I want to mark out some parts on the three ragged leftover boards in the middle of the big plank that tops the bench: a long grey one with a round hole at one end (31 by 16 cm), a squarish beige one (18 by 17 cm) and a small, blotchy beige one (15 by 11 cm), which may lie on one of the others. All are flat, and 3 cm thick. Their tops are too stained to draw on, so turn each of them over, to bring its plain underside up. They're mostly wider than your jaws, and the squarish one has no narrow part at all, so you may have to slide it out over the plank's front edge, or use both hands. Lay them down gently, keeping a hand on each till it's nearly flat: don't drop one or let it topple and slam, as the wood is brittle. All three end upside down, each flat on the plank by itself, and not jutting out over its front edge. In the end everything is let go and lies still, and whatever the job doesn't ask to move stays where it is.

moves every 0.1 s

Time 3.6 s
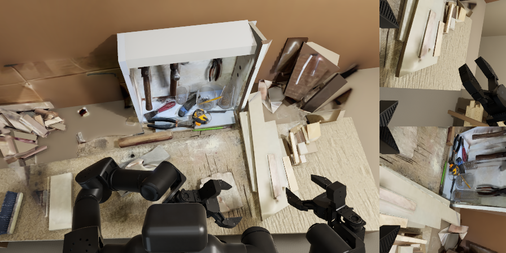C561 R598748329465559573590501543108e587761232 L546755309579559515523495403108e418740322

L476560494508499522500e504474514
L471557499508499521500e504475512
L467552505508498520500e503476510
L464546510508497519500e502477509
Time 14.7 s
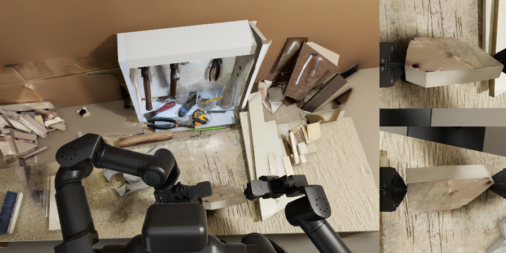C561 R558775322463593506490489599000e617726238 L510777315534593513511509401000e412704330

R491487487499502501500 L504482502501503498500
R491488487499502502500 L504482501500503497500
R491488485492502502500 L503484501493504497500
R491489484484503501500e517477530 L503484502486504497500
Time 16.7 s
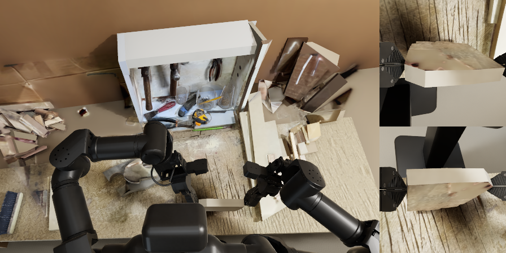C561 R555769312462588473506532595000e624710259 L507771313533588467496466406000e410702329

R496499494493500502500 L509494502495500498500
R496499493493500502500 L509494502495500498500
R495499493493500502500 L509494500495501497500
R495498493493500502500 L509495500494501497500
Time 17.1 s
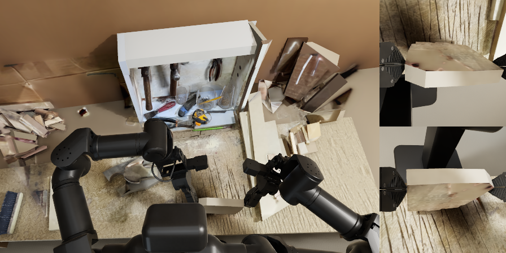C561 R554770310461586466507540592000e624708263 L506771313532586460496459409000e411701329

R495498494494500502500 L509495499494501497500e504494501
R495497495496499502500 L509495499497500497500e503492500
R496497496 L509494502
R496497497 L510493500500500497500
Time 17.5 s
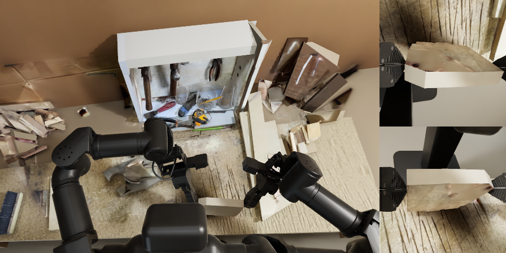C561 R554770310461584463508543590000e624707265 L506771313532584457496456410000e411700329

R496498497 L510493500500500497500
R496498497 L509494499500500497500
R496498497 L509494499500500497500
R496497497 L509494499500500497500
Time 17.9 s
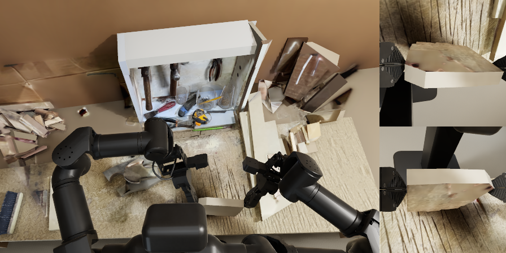C561 R554770310461584463508543590000e624707265 L506771313532585457496456410000e411700329

R496497497 L509493499500500496500
R496497497 L509493499500501496500
R496498497 L509493499500501497500
R496498497 L509494499500500497500
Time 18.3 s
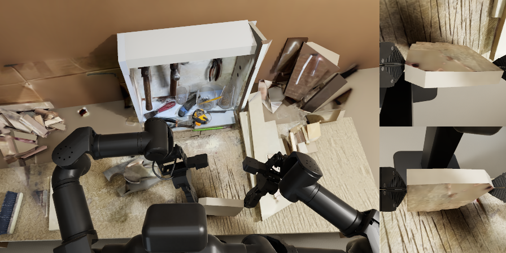C561 R554770310461584463508543590000e624707265 L506771313532585457495456410000e411699329

R496497497 L509494499500500497500
R496497497 L509494500499500496500
R496498497 L509494500499500496500
R496498497 L509494500500500497500
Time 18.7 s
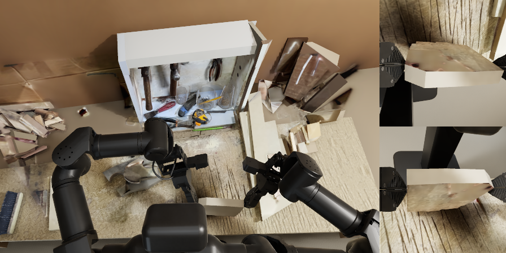C561 R554770310461584463508543590000e624707265 L506771313532584457495456410000e411700329

R496497497 L509494500500500497500
R496497497 L509493499500500497500
R496498497 L509493499500500497500
R496498497 L509493499500500497500
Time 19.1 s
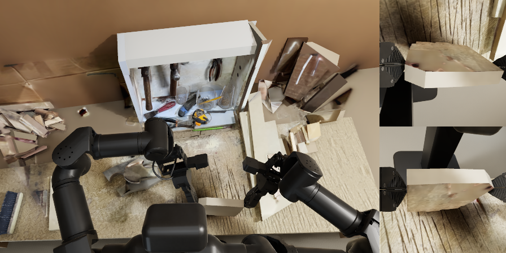C561 R554770310461584463508543590000e624707265 L506771313532585457495456410000e412700329

R496497497 L509494500500500497500
R496497497 L509494500500500497500
R496503498 L510499501500500496500
R496508499 L510504503500500496500
R497509501499500501500 L510505505499501497500
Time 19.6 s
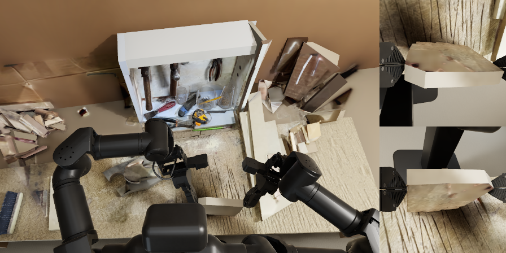C561 R554772311460584463508543590000e624707265 L506773314532585457495456410000e412701330

R497508503 L511503508499501497500
R497504505499500502500 L511501510500502497500
R497501506499500502500 L511498510499502496500
R497500507 L511497511500502496500
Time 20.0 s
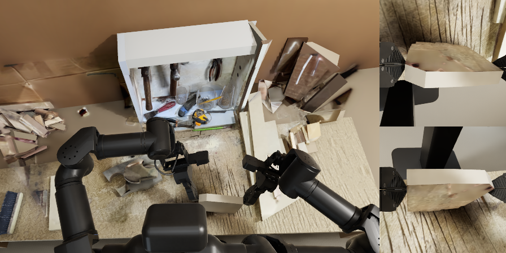C561 R555774314460584464510543590000e624706268 L507775319531584456493456411000e414701330

R497500508500500502500 L511497512500501497500
R497500509 L511497512501501497500
R497500510 L511497512501501497500
R497500511501499501500 L511497512502501497500
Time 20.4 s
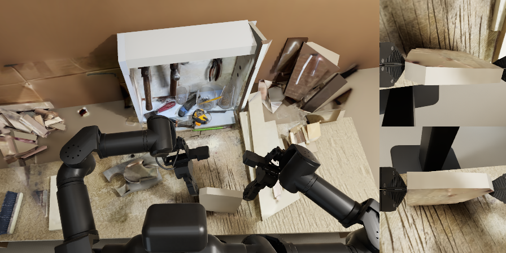C561 R555775319459584465511542590000e623704271 L508776324531585457493457410000e415701330

R497500511502499501500 L511497512503501496500
R497500511503499501500 L511497512503501496500
R497500511503499501500 L510497511503501496500
R497501511504499501500 L510497511504501497500
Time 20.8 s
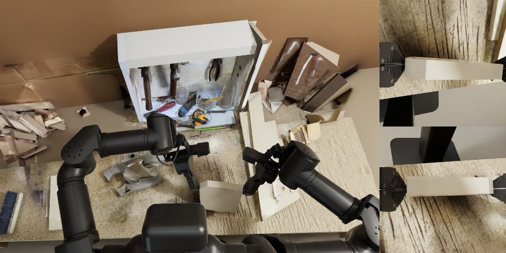C561 R556776324460586469511538592000e623703273 L508777330531586461492461408000e416700331

R497501511504498501500 L511497511504501497500
R497502511505498501500 L511498511506501496500
R497502511506499501500 L511499511507501496500
R497503510506499501500 L510499509506501496500
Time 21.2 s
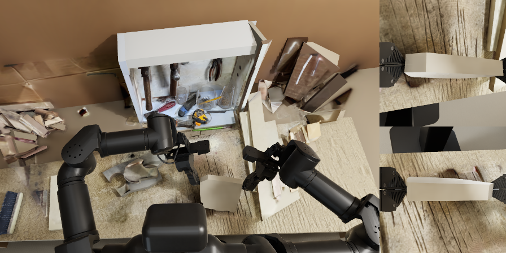C561 R557778330461589476512531594000e623703273 L509779336532589468493469405000e416700331

R497503510507498501500 L510499509506502496500
R496503510507498501500 L510499509507502496500
R496503510507499501500 L510499509507502496500
R496504510507499500500 L510501509507502496500
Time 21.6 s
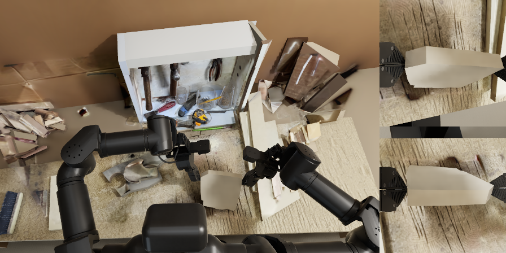C561 R558780335462591485512521597000e623704272 L510781341533592477492479403000e416700331

R495505509506498500500 L509502509507501496500
R495506509506498501500 L509503508506501496500
R496507509507498501500 L509504508506502497500
R496507509507498501500 L510504508507502497500
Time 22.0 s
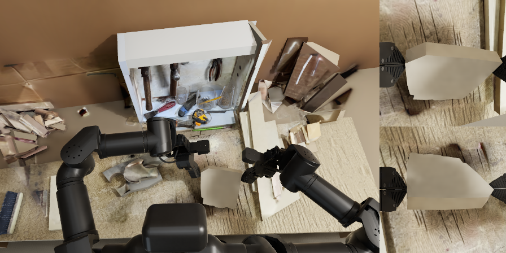C561 R558783340463593495512511599000e623705271 L510784346534593486492489401000e415701330

R496507509506498501500 L510504508507502497500
R496507509506499500500 L509505507506502496500
R496508509506499500500 L510505506506501496500
R495508508507498501500 L509507505506501497500
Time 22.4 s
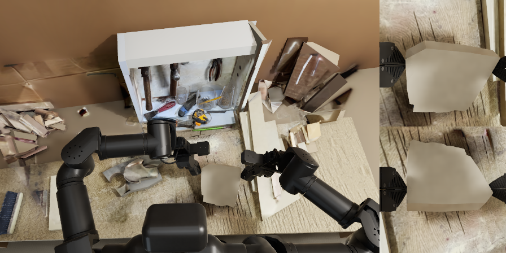C561 R559787345464593503512501599000e623706270 L511788351535594496492499400000e414703330

R495509507507498501500 L509507505507502497500
R495509507506499501500 L509506506507502497500
R495508508506498501500 L509506505506502497500
R495509507506498501500 L509507505506502497500
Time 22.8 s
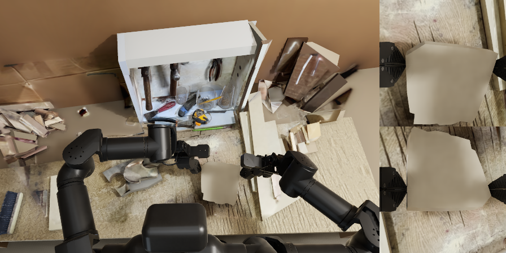C561 R559791350465593512511491599000e623707269 L511792356535593505491509401000e414705330

R495510506506499500500 L509508503505502497500
R495510505505499500500 L509508502504502497500
R493506502503498501500 L508504500503501497500
R493505502503498501500 L507504499503501497500
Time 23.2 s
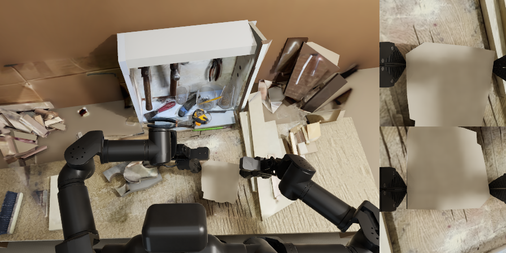C561 R559795352466592518511485598000e623707269 L511796358536592511491515402000e414707330

R494506503503498501500 L508504500503502497500
R494507502503498501500 L508505500503502498500
R494506502503498501500 L508504500503501498500
R494504502503498501500 L508503500503501498500
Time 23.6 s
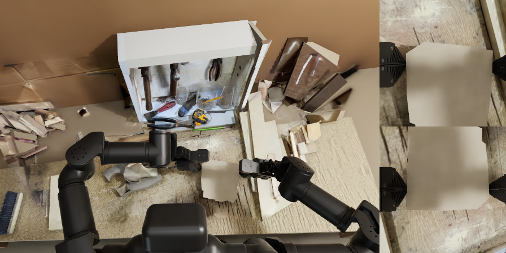C561 R560798354466591522511480597000e623707269 L512799360537592515491519402000e414709330

R494504501 L508503499502502498500
R494504501502499501500 L508503498501502498500
R493503501 L507503497501502498500
R493503501 L507503497501501498500
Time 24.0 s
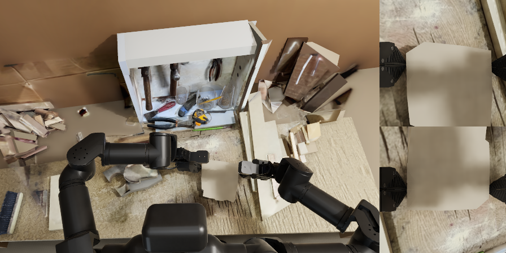C561 R560801354467591524511478597000e623707269 L512801361537591517491522403000e414710330

R493502501502498502500 L507502497501501498500
R493502500 L507502497501501498500
R493501500 L507501497501502498500
R493501500 L507501497501502498500
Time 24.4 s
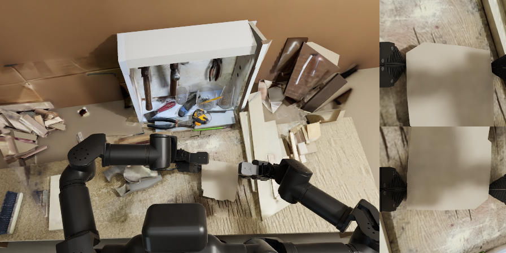C561 R560802355466591525511477597000e623707270 L512802362537591518491523403000e414712330

R493500500501499501500 L507500497
R493500500 L507500497
R493499500 L507499496
R493499500 L507500496
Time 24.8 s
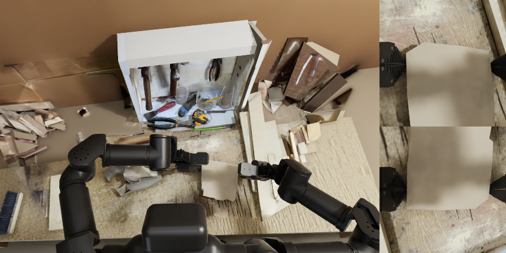C561 R560803355467591526511476597000e623707270 L512803362537591519491524403000e414712330

R493500499 L507500496
R493500500 L507501496
R493500500 L507501496
R493499499 L507501496
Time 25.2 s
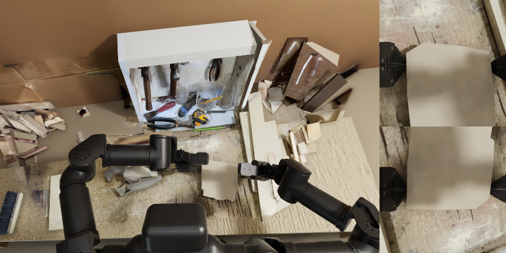C561 R560804356467591526511476596000e623707271 L512804362538591519491524403000e414712330

R493499499 L507501496
R493500499 L507501496
R493501499 L507501495
R493501498 L507501495
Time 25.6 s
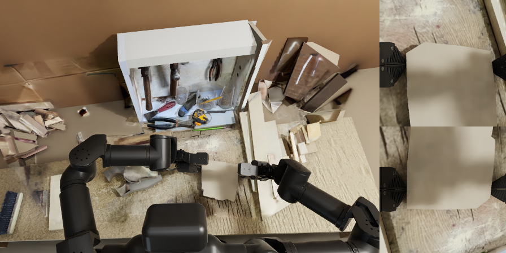C561 R560805356467591527511476596000e623707271 L512805362538591519491524403000e414713330

R493501498 L507502495
R493501498 L507501495
R493500497 L507500495
R493499497 L507499494
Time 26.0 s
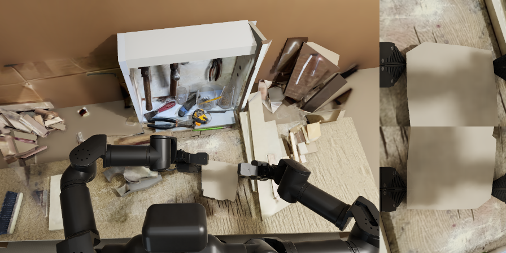C561 R560805356467590527511476596000e623707272 L512805362538591519491524403000e414713330

R493499497 L507499494
R493499497 L507499495
R493499497 L507499495
R493499497 L507499494
R493499497 L507499494
R493499497 L507499495
R493499497 L507499495
R493499497 L507499494
R493499497 L507499494
R493499497 L507499495
R493499497 L507499495
R495499497 L505499495
R498499496 L502499495
R500499496 L500499496
R503499497 L497499496
R505494498 L496493498
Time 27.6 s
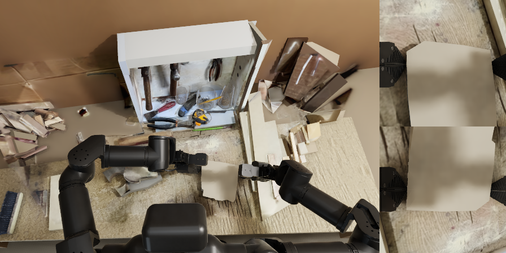C561 R560805354465590525510477597000e623708270 L512805361539590518490524403000e413713330

R506489500 L495488500
R504486502 L496487501
R504485502 L496487500
R504485501 L495486500
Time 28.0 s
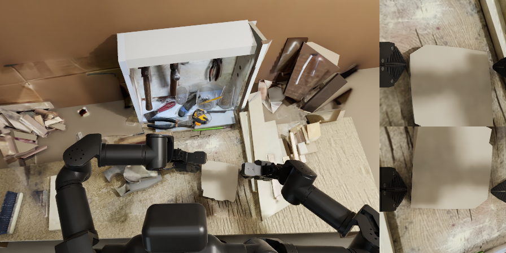C561 R562800354465590525510477597000e624709266 L510800361539590518490524403000e411710329

R504486502 L496487501
R504486502501500500514 L496487501501500500514
R504485502501500500508 L496486499500500500510
R504486502501500500507 L496487500500500500508
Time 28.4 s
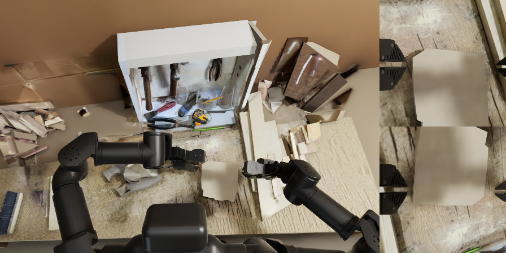C561 R563795354465590525509477597007e624710263 L509795362539590518490524403008e409707329

R504485501501500500529 L496487501500500500540
R505485501501501500529 L495487500500500500540
R504486502501501500523 L496487501500500500540
R504486501501500500539 L496487500500500500540
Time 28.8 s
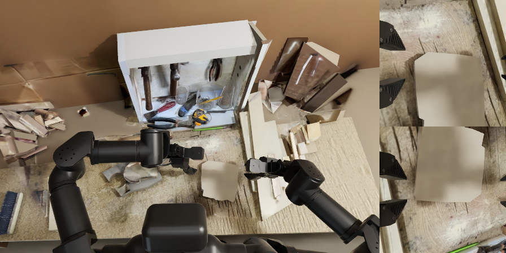C561 R565790354465590526509476597038e624710260 L507790362539590518490524403052e407704328

R505484501500500500533 L495486500500500500540
R504486501500500500524 L495487500500500500540
R502491502501501500509 L497493501500500500536
R501497501 L499498500500500500524
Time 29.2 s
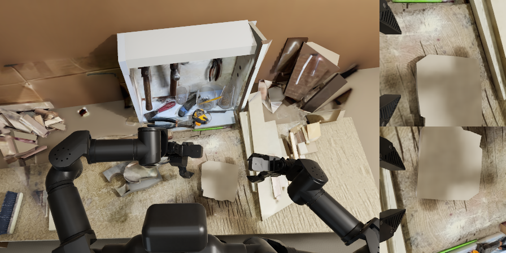C561 R566787354465590526509476597066e624711258 L506786362539590518490524403099e406702328

R501498501 L499500499500500500513
hold
hold
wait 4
L491500506500498501500e495499498
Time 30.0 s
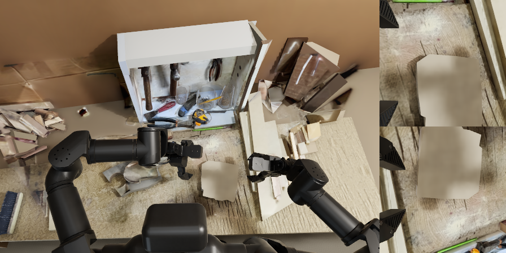C561 R566786354465590526510476597066e624711258 L505786362539590518490524403108e404702327

L464500522500494504500e483496494
L427499541499487507500e467493486
L393496552497480510500e454490477
L368492549495475511500e447490468
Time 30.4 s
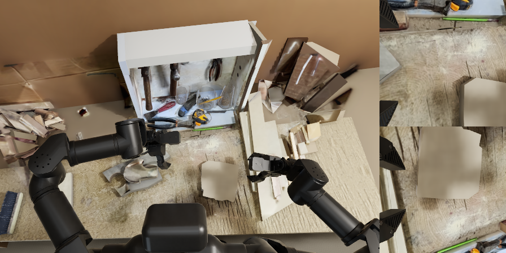C561 R566786354465590526510476597066e624711258 L472786376525595521507519402108e391700320

L354488537494471509500e443491460
L349487518492468506500e444495452
L357488499490468503500e450499449
L375490483490470500500e459503449
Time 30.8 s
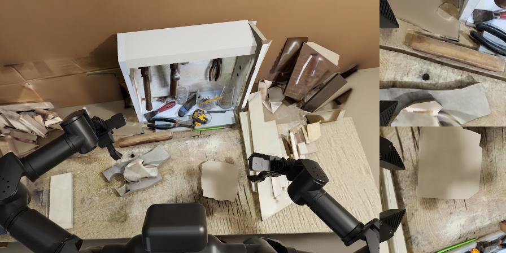C561 R566786354465590526510476597066e624711258 L414781378510598515547508412108e371698301

L399493474492474498500e468505454
L427495474493480497500e477506463
L458497483496488498500e488504478
L484499494499495499500e496502492
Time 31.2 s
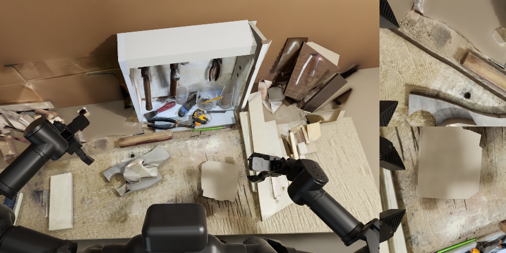C561 R566786354465590526510476597066e624711258 L388780369510599509567500426108e363700288

L497499499
hold
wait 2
R499500501500499501500e500500500
R497497505502498501500e500501501
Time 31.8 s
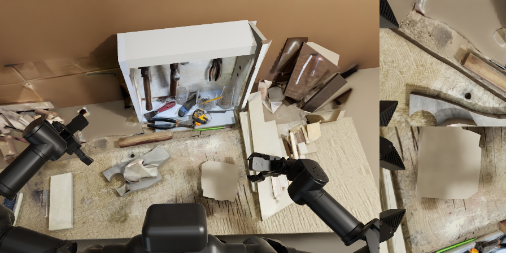C561 R566786354465590526509475596066e624711258 L388780368510599509567500426108e363700287

R494494509504496501500e500503502
R490489514507494501500e499505503
R487486517509492501500e499506504
R485483519511490501500e499507505
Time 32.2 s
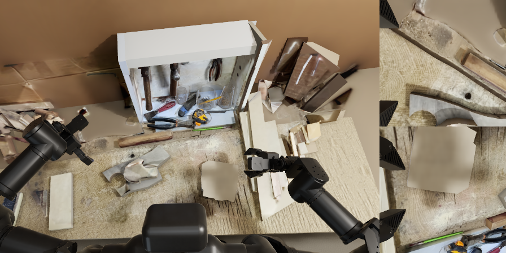C561 R561781360460586532500466594066e623713259 L388780368510599509567500426108e363700287

R482480520512488500500e499508507
R480478520513487500500e499509509
R477476519514485500500e498509510
R476475517514484499500e498508512
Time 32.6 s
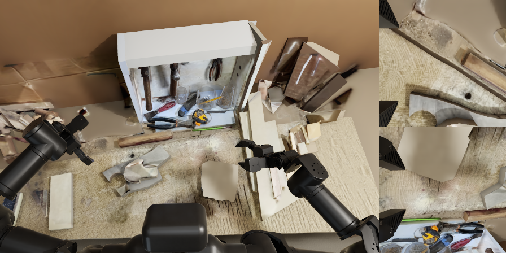C561 R552773366453580538482449584066e623716263 L388780368510599509567500426108e363700287

R475474515515483498500e498508513
R474475512515481496500e498507514
R475477508515481495500e498506516
R476479505515480495500e498504516
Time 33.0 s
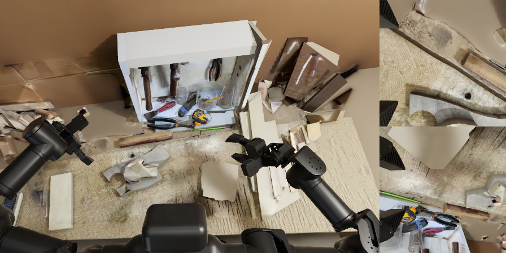C561 R542764370447574541459435564066e622719268 L388779368510599509567500426108e363700287

R477482502514479494500e498503517
R480486500514480492500e497501518
R483489497513480490500e498499517
R487493495512480490500e498498517
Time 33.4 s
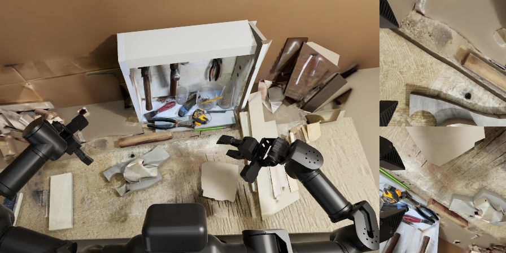C561 R534759368443573538436432535066e620719275 L388779368510599509567500426108e363700287

R492495495511481489500e498496516
R495498494510483489500e498495515
R499500494509484489500e498494513
R503503494507485489500e498494513
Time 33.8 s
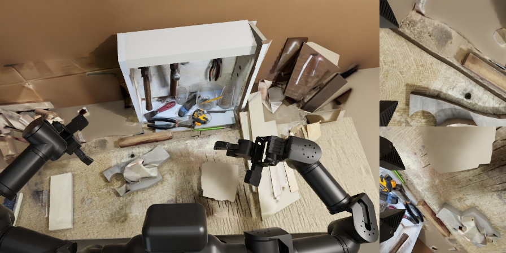C561 R532759365446576535421440509066e619717280 L388779368510599509567500426108e363700287

R506503495506487489500e498493512
R507504496506489490500e499493510
R508504497505490491500e499494508
R508503497503492492500e499494507
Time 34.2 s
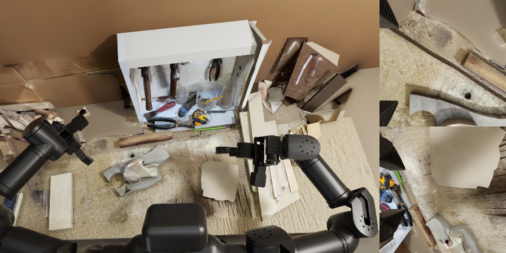C561 R535761363451581533413451491066e619715284 L388779368510599509567500426108e363700287

R507502499502495494500e499496505
R504502499501497497500e500498502
R502502499e500499501
hold
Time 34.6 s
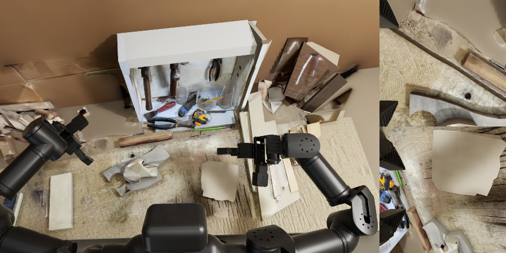C561 R536761363453582533412454487066e619714285 L388779368510599509567500426108e363700287

hold
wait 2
R499501501e500500501
R494502504501499501500e498503504
R485503509503497503500e496506508
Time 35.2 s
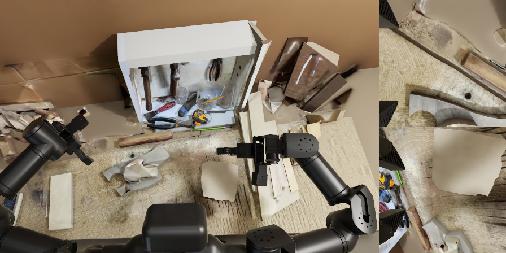C561 R535762364452581533413454486066e618715286 L388779368510599509567500426108e363700287

R476505512505496504500e494509512
R468506514506494504500e491511517
R460507514507491505500e488512522
R452506515508489506500e485512526
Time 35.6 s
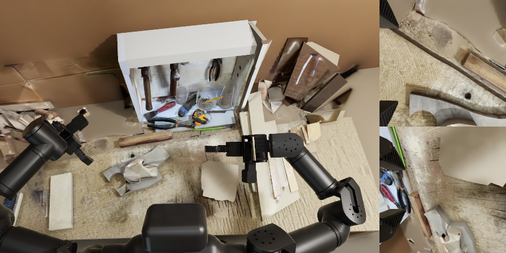C561 R521765369443574535418450472066e614719293 L388779368510599509567500426108e363700287

R447506514509487505500e482511529
R441505511510484505500e478508533
R437504507511482504500e476505534
R435505502512480502500e473502536
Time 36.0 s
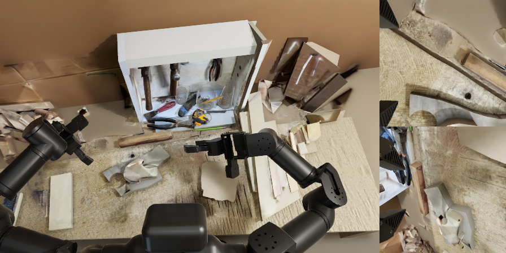C561 R497767373430565531431451447066e605722305 L388779368510599509567500426108e363700287

R434505495513477500500e470498536
R436507490513475499500e468493536
R441508485513474497500e466489535
R448512481513473494500e465485532
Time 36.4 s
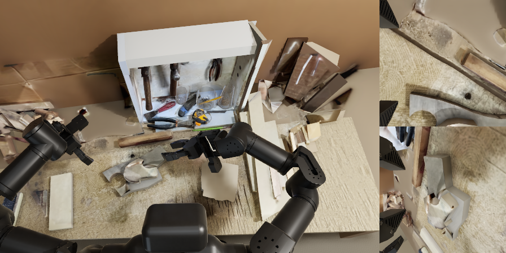C561 R473771367423562516455465418066e591719319 L388779369510599509567500426108e363700287

R455514478513472493500e465482530
R465517478513473491500e466479526
R476520480512474489500e467478522
R485520482511475488500e468478519
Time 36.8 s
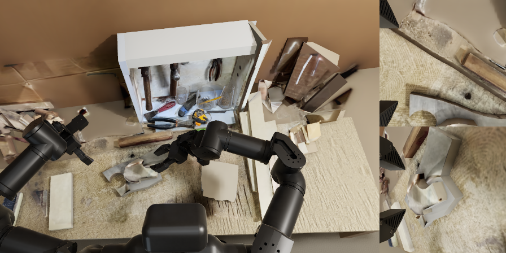C561 R461778358429570498487485402066e578712328 L388779369510599509567500426108e363700287

R493519487510477487500e471478515
R499518490509480487500e474480512
R503515494508484489500e478482509
R505512496507487490500e483485506
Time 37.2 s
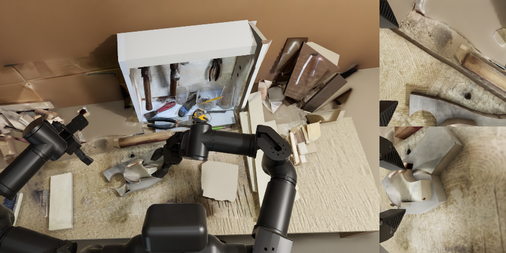C561 R461785354443581491512497401066e568705332 L388779369510599509567500426108e363700287

R505509499505491492500e487489504
R503505500503494495500e491493502
R502503500501498498500e497497501
hold
